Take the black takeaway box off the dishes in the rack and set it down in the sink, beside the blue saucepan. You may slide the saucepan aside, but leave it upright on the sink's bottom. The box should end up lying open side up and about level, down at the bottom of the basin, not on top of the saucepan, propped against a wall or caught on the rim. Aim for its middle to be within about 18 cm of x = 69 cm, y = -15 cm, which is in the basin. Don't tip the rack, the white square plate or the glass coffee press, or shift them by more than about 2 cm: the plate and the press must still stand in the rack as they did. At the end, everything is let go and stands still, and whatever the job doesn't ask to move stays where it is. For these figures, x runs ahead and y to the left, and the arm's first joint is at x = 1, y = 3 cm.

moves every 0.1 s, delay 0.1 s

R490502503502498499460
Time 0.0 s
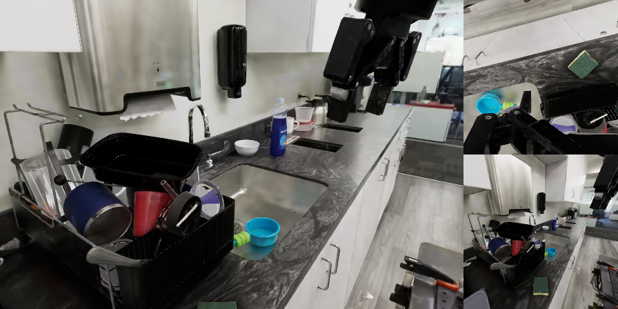C520 R537523336486598510423496437088e662459298

R481504505504495499460
R463508510508491497460
R449510514512487496470
R435512518514484494481
R427514521514482493491
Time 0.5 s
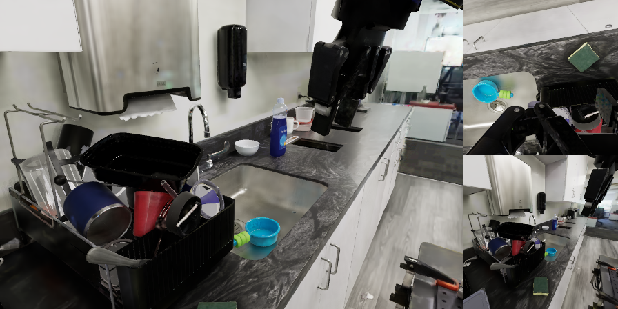C520 R528525338486597518428503431048e655455301

R422515522514482493500
R419515522514481493500
R418515521514481493500
R418514519513481493500
R418514518513482494500
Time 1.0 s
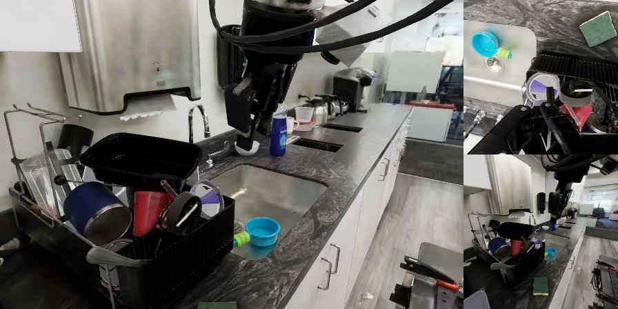C520 R503531347489592536447525419043e628445310

R418514518513483495500
R417515517512483495500
R417515517512483495500
R421515517511485495500
R425514517511486495500
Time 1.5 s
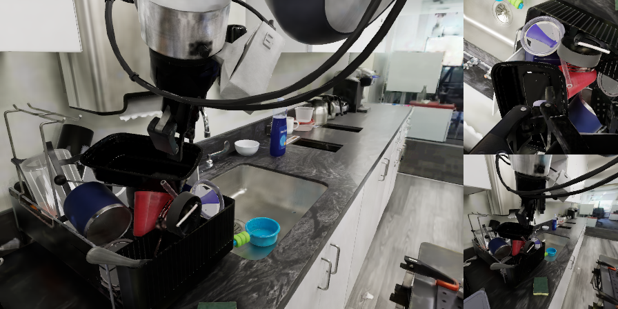C520 R476537355484584552471546416043e602446329

R437512513509489495500
R448510509508491496500
R466504506505495497500
R480499504504497498500
R491494503503499498500
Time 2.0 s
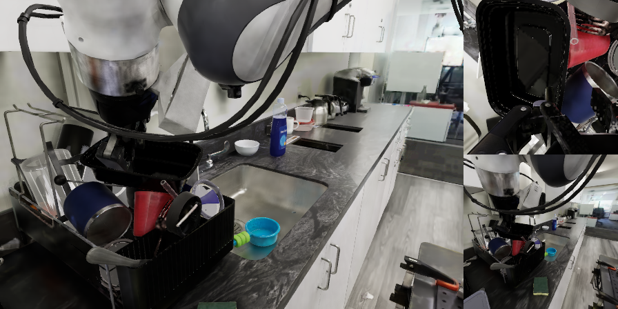C520 R457543359481580557484555418043e584454342

R496492503503499499500
R498492503
R499493504
R500495504
R500497503
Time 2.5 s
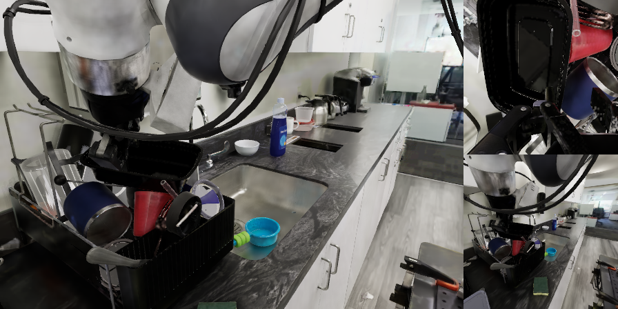C520 R456542360481579558485556418043e582455343

R501498502
hold
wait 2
R498506504500500502500
R494512509499500503500
R490523515499500505500
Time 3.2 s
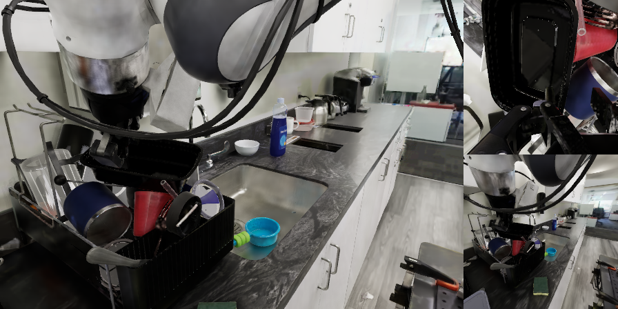C520 R455541361481578559486557419043e581456343

R487532517497500506500
R489531512497500505500
R491531510497500504500
R492526508497500503500
R492523506497500503500
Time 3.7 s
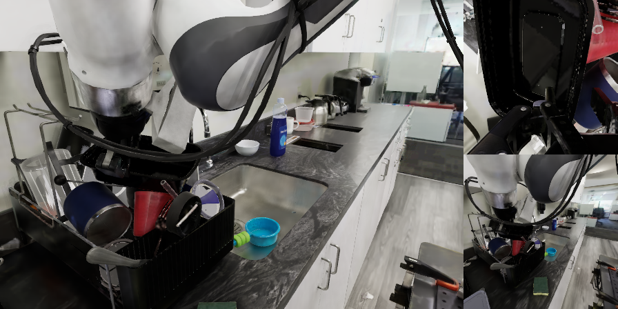C520 R453549368479578559484557420043e579458346

R493520505497501503500
R494515502497501503500
R493513501497500503500
R492512501497500503500
R492512502498500503500
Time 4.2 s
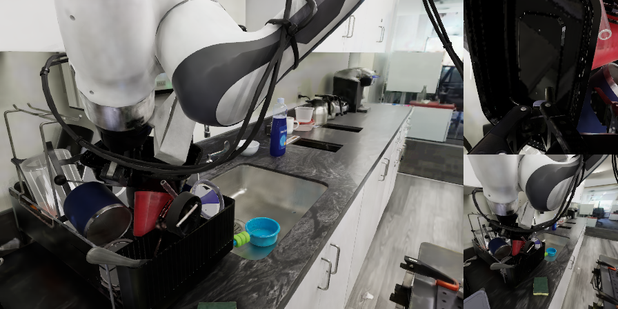C520 R452554371479578559484557419043e577460348

R492513502498501503500
R492514502497501503500
R492513501497501503500
R492510499497500503500
R492508497497500503500
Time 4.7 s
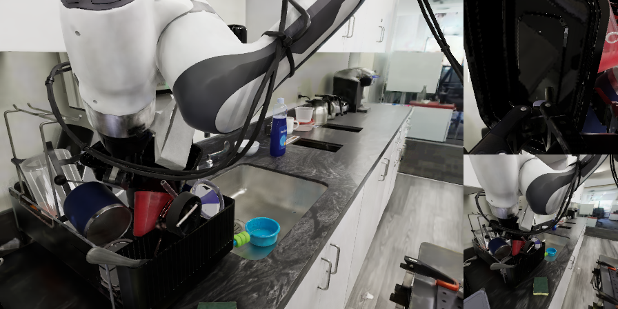C520 R451556373479578560484557420043e576461349

R493506496497500503500
R494505496497501503500
R494505496497501503500
R494506496497501503500
R495505497498500502500
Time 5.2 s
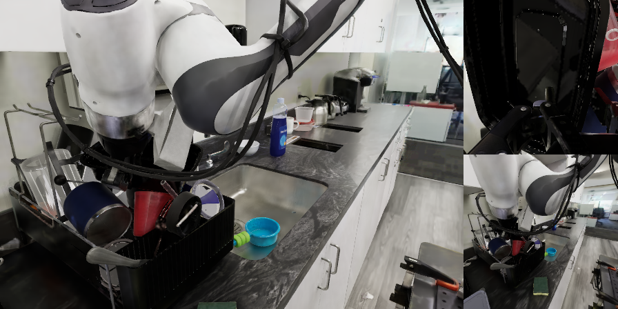C520 R451557373478578559484556419043e575461349

R497504498
R498502500
hold
hold
hold
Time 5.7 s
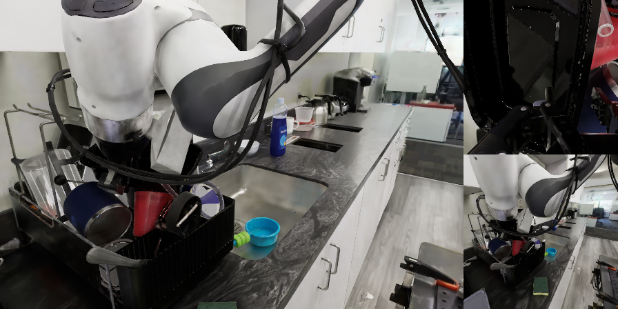C520 R449558372477578558483555418043e575462350

hold
hold
R501500500500500500460
R501500500500500500460
R501500500500500500460
R501500500500500500470
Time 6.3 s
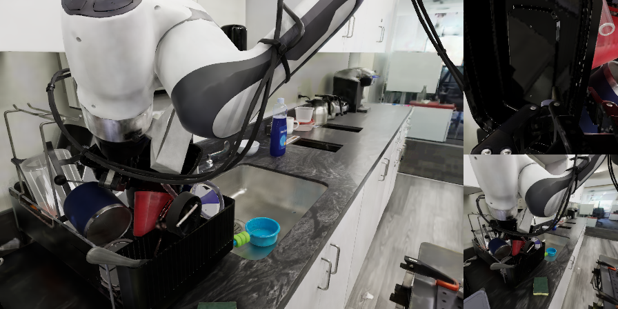C520 R449558372477578558483555418024e575462350

R501500500500500500480
R501500500500500500490
R501500500500500500491
R501500500500500500491
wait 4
R506490498499500498491
R511481496498500497491
R520464493496500494491
R528450490496500491491
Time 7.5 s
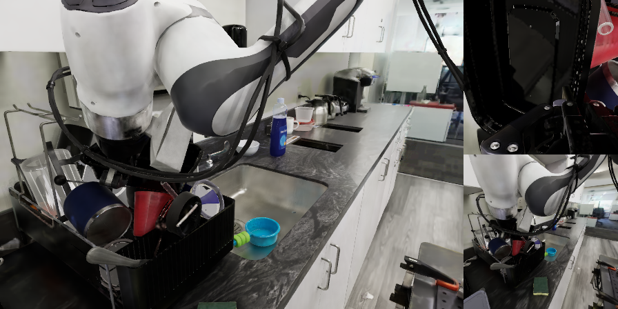C520 R450557372477579556483554417009e576461349

R539442498496500489491
R546441505496501489491
R552458526497503491491
R556476544498505493491
R559492557499507495491
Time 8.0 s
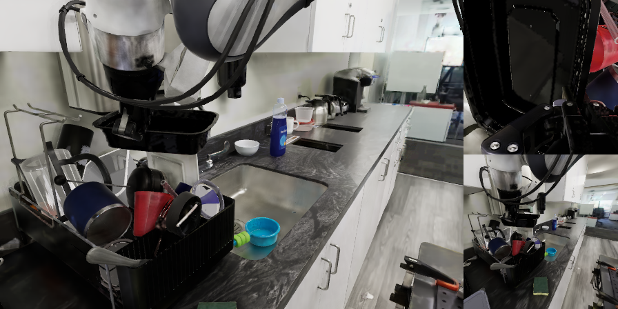C520 R460538374485584552484550415009e586453345

R558500561499507497491
R555503561498507498491
R554503559498506499491
R553506557498506499491
R552508555499506499491
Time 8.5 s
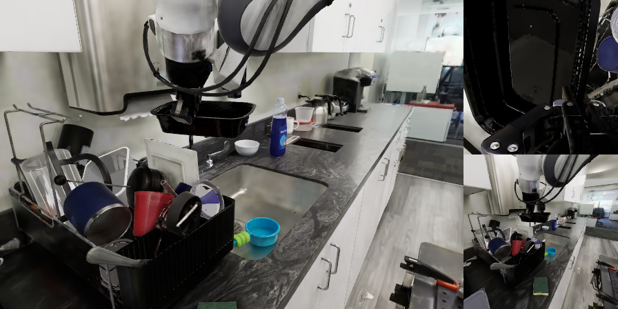C520 R479539399493585551476549416009e596449344

R550514554498507499491
R548518552498507499491
R545524551498506500491
R543527550498506500491
R541530550498506500491
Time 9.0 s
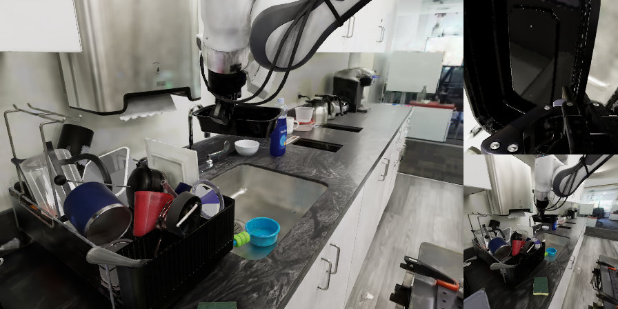C520 R497546422498586551465547419009e601448346

R539532551498506499491
R536535552498506499491
R534537553498506500491
R533538554498506500491
R532538555498506501491
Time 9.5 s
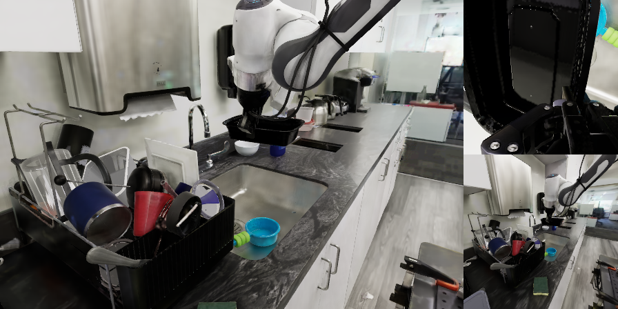C520 R514557443504587549458546422009e602449353

R530536554498507501491
R526534553498507501491
R519528545499506501491
R512523538499504501491
R503515524
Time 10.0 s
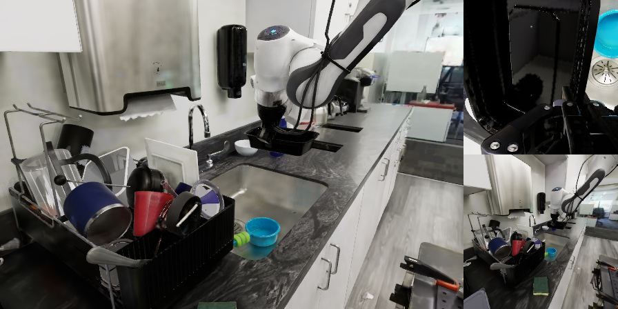C520 R529570461508588547450544425009e601454364

R497507514
R493502507
R493500504
R494500503
R494500503
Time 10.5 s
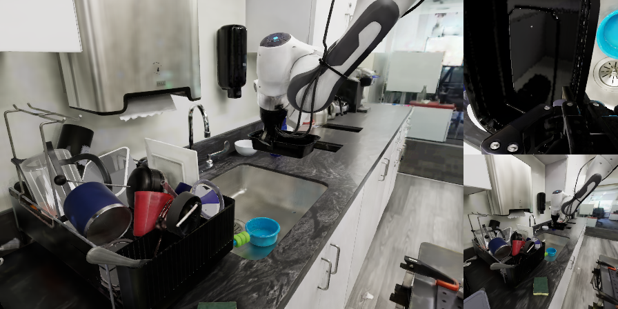C520 R531573465508588546448543426009e601456368

R495501502
R496501501
R498501501
hold
hold
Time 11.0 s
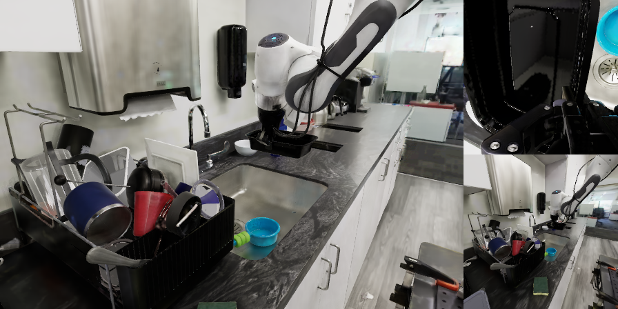C520 R529573466507588546449543426009e600457369

hold
R502499499
R502499499
R502499499
hold
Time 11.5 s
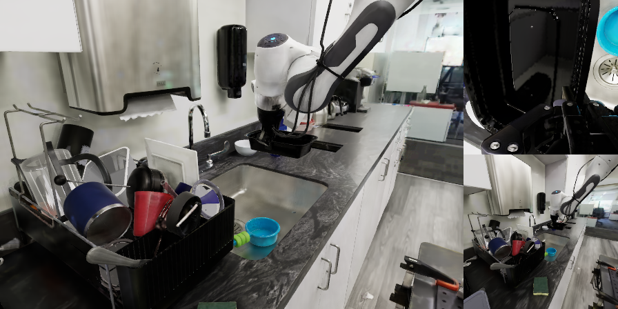C520 R529573466507588546449543426009e600457369

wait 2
R497507505
R493514511
R487525519501500500491
R481534525
R480536526
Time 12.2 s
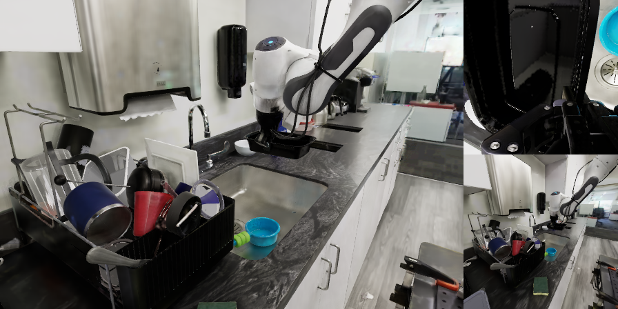C520 R528576469508588547450544425008e599459372

R477539528501501500491
R476539530
R475540531502501501491
R475541532503501501491
R475542532
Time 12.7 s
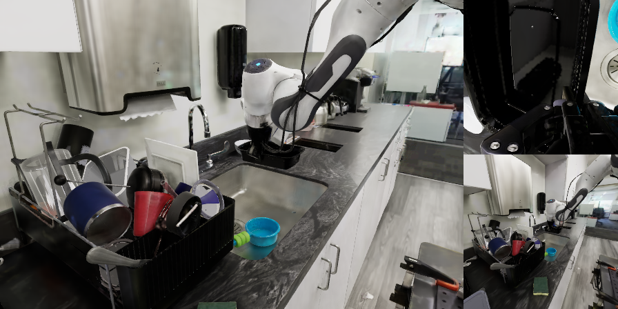C520 R522588477508588547450545425008e593470382

R475543532
R476545529502500501491
R479547527
R480549524
R483551520
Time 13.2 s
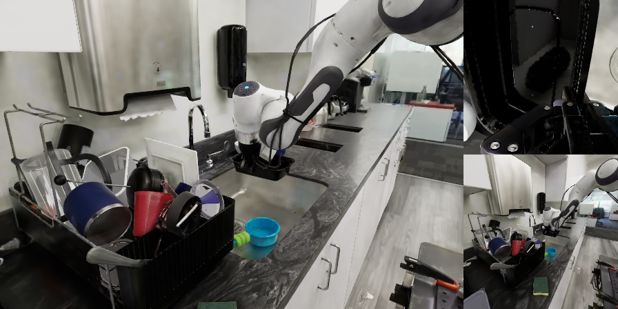C520 R516603486509587548450545426008e586485389

R485553516503499501491
R487553513503499501491
R489553510503499502491
R490553508502500502491
R491553507502500502491
